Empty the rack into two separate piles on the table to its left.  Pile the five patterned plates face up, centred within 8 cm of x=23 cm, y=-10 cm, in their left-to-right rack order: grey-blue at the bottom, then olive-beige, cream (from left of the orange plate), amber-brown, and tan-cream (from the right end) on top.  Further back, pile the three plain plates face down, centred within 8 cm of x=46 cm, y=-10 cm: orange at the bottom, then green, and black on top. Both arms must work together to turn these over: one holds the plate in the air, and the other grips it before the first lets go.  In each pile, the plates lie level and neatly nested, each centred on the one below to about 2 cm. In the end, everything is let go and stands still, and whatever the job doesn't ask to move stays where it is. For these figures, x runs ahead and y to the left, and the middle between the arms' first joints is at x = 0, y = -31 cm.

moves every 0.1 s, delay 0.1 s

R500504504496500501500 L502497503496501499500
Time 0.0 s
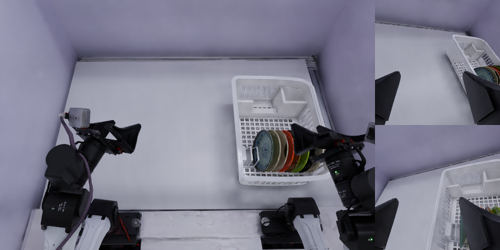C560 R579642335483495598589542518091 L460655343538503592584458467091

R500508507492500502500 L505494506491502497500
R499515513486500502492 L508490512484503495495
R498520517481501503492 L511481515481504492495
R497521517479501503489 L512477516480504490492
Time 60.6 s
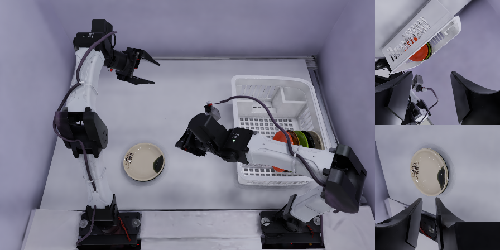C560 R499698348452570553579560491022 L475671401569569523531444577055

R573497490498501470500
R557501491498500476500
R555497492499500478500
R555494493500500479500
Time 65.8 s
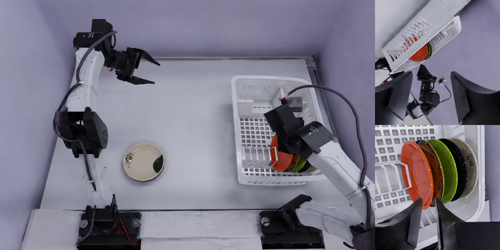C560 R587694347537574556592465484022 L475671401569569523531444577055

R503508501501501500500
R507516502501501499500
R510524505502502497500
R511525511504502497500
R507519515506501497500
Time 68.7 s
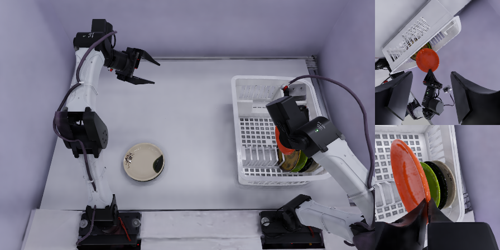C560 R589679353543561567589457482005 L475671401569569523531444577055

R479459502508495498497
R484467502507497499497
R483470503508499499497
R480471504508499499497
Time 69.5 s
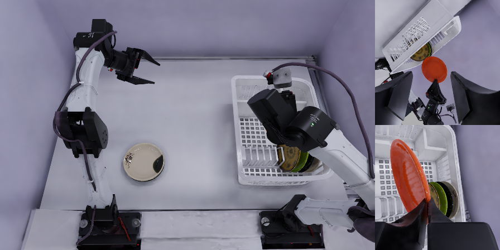C560 R574662358534549581590458488005 L475671401569569523531444577055

R465472512512496501497
R470476510511497502497
R468480512512497502497
R466482512512496501497
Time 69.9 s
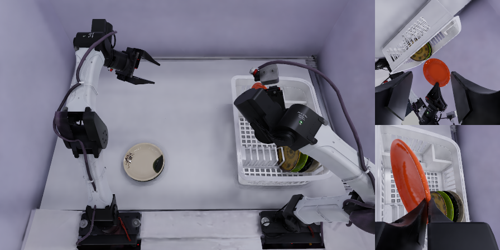C560 R564658361529542586590458490005 L475671401569569523531444577055

R458483515513494500497
R465486513511495500497
R464492513511495499497
R464498513510495498497
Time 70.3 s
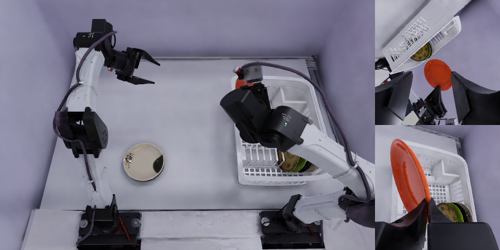C560 R553655365523533591591459492005 L475671401569569523531444577055

R457505514510493497497
R462506512508494497497
R462508512508493498497
R462509512509493499497
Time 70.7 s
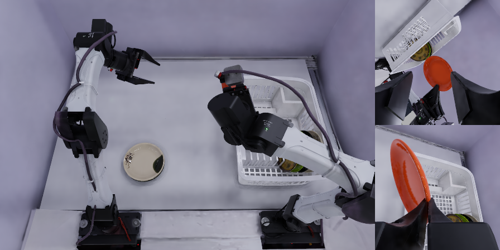C560 R543658369518525595590456494005 L475671401569569523531444577055

R457513513510492498497
R463511511508493499497
R461512511508492499497
R461511510508492500497
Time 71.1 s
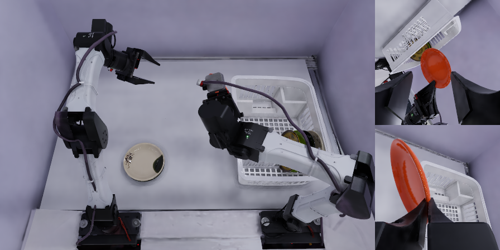C560 R533664372514518597588452497005 L475671401569569523531444577055

R457515511508490500497
R461514508506491499497
R459514509507490499497 L504502500
R456512509507488500497 L508504500
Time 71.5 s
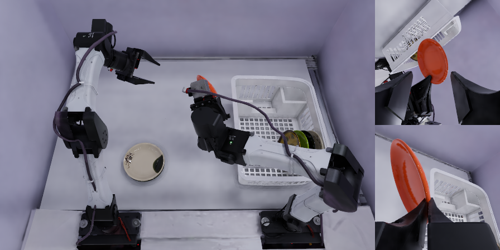C560 R525670376510511599586449497005 L475671401569569523531444577055

R450515510508486500497 L511506500
R456514507506487500497 L511505499
R455508507507487500497 L516503499
R457500507507487501497 L518501499503500501500
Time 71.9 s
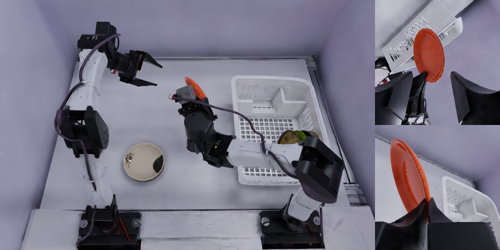C560 R515676379504506600584446499005 L478675401569569521530446578055

R458496507507487502497 L518500499504500501500
R465493504505489502497 L519501499504500501500
R472486501504490504497 L517502500504499501500
R477482499504492506497 L515502501504499501500
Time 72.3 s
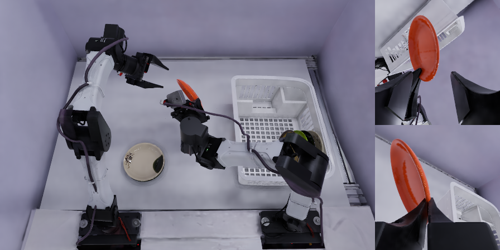C560 R510681381500503600582442501005 L483677400569569520531446578055

R479483499503492506497 L512500502504499501500
R480485498503492505497 L510498502504499501500
R480487498502492504497 L509498502504499501500
R483489498502493504497 L509499500503499501500
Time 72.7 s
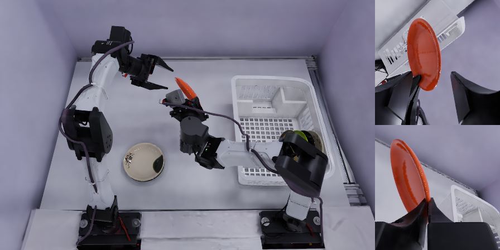C560 R508678381498500600583444502005 L486678400569569521531446578055

R488494499501495502497 L510499499503500501500
R495499500 L510499499503500501500
R499502501 L508498499504500501500
R500502501 L506497500504499501500
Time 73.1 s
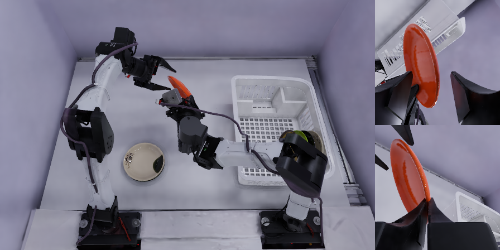C560 R504676381492499600584447506005 L489680400569569520531446578055

R501502501 L503496500504499501500
R501502501 L502494500504499501500
R501502501 L502494499503500501500
R501502501 L502495499503500501500
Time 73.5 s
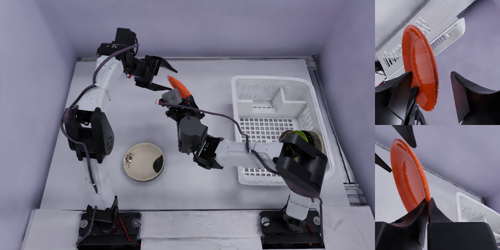C560 R504676381492499600584446506005 L490680401569569521531445578055

L502495499
L501497499
hold
hold
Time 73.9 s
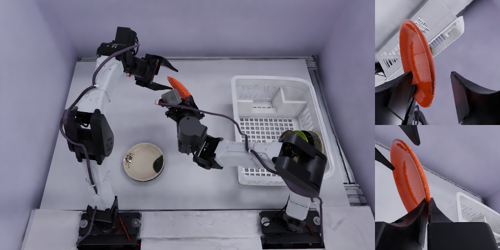C560 R504676381492499600584446506005 L490678400569569523531444576055

L500502501
hold
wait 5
L500501501499500500460
L500501501499500500460
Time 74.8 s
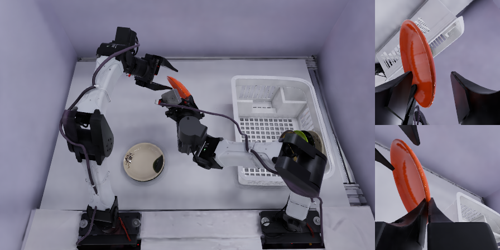C560 R504676381492499600584446506005 L490678400568569523531443576049

L500501501499500500460
L500501500499500500483
L500501500500500500490
hold
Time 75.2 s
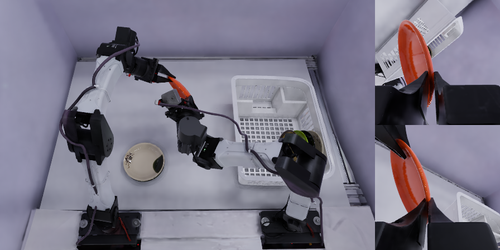C560 R503676381492499600584446506005 L490678400568569524531443576006

L500502499
L500502499
L500502499
L500502499
R501500500500500500540 L500502499
R501499500500500500540
R501500500500500500538
R501500499500500500507
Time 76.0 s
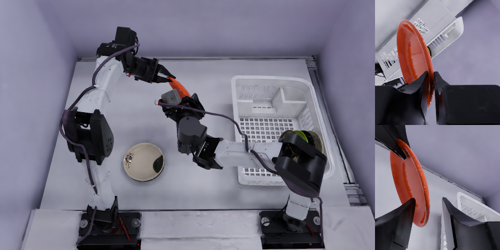C560 R503676381492499600584446507043 L490678400568569524531443577005

R500500499
hold
hold
hold
R500497493
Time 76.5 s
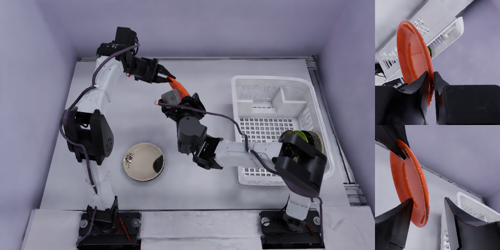C560 R503676381492499600584446507048 L490679400568569523531444577005

R499495487
R498490474 L496502501502500499496
R495485462 L492505502505499499496
R498485468 L493504502505499499496
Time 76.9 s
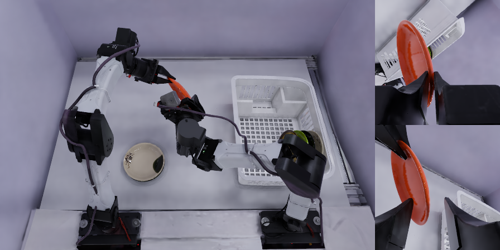C560 R502676378492499600584447506048 L490681400568570522531445577005

R514486469495503501495 L488498504511498498496
R529490472489505500495 L482489508518498496496
R532494476488505500500 L480486508519497496496
R538498477486506501500 L478484511520497496496
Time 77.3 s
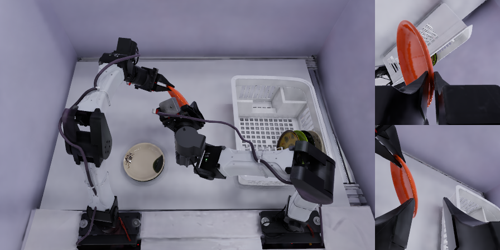C560 R504671368492502600586449508044 L488688398568570523531445577005

R541505479485506501500 L480483513522498495496
R546512480483507499500 L480485511522499495496
R551514480483508499493 L478486510522499495496
R555513481483509499493 L478484511523498495496
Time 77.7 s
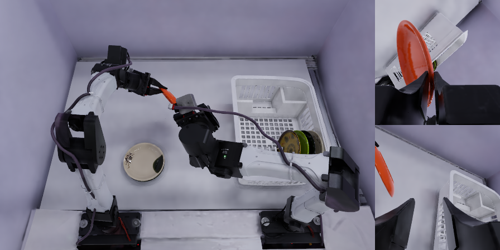C560 R514668363496515599589455510043 L481692399567566532528437572005

R557514482484509499495 L478482511524499495496
R558516483484510498500 L479481511524499494496
R559516484484510498500 L478479512525499495496
R557515484484511499500 L478480511524499495496
